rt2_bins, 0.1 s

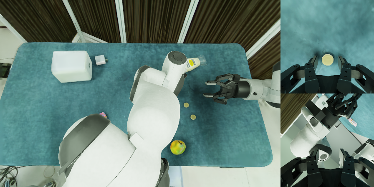R 511 -261 207, -8 100 0, -70 -6 -71, 44. L 559 -97 22, 0 0 -100, -65 -76 0, 44. Camera 204 10 854, 37 3 -93, 9 -100 1

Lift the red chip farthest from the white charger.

0 128 128 128 128 128 128 121 125 128 132 128 128 131 121
